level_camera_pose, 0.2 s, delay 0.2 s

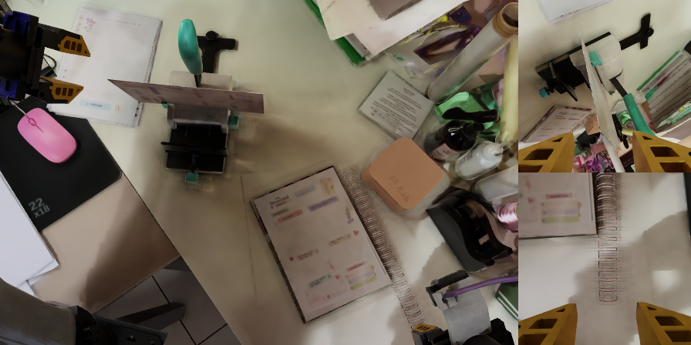R 254 660 -62, -15 93 34, 93 1 37, 37. L -241 547 272, 57 80 19, 27 -40 88, 36. Camera 758, 0 97 23, 100 0 0
R564665235485593534593501537037 L440637318557580519527460588036

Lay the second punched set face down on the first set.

R564665235485593534593501537038 L446639317572568513508473596041
